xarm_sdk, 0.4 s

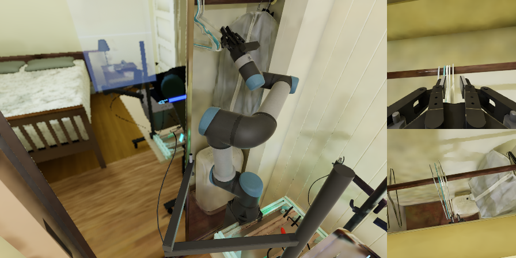R 388 -12 930, 73 18 66, 25 -97 0, 24. Camera -454 484 1039, 77 -30 -56, -37 -93 0
arm.set_servo_cartesian([387.8, -12.1, 930.3, 0.0, -48.6, -165.8])
arm.set_gripper_position(238)

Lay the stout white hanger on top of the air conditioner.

arm.set_servo_cartesian([400.0, -4.3, 911.9, 0.0, -48.6, -167.2])
